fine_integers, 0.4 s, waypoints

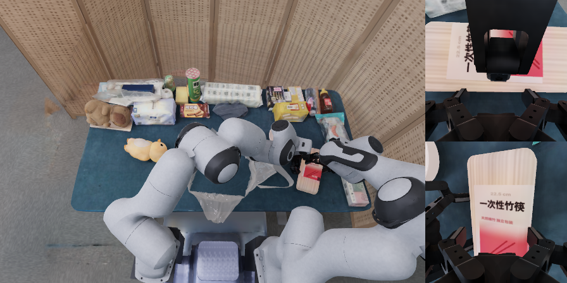R 393 -426 74, 9 28 -96, -26 -92 -29, 85. L 410 -370 38, -12 -52 -85, -97 23 0, 75. Camera -83 35 1160, 46 2 -89, 9 -100 2
39254,-42637,7356,-28214,3896,-752,8483,41013,-37005,3796,16489,-20908,4722,7463

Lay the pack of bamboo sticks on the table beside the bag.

39487,-41893,4770,-28152,3863,-640,8464,40716,-38042,2201,16399,-20745,4899,7520
